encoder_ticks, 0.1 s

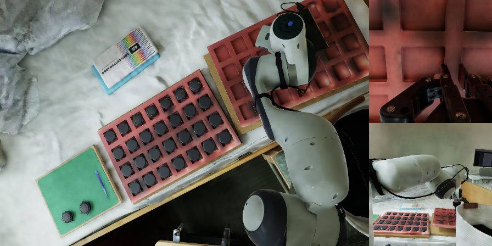R joints -26 75 31 -55 -45 126 -104, -150 -776 99, -13 -7 -99, -40 92 -1, 18. Camera -6 -457 1137, 20 -8 -98, -98 -2 -20
1747,2896,2406,1419,1530,3478,869,18

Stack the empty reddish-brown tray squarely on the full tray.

1732,2862,2411,1364,1530,3480,885,0
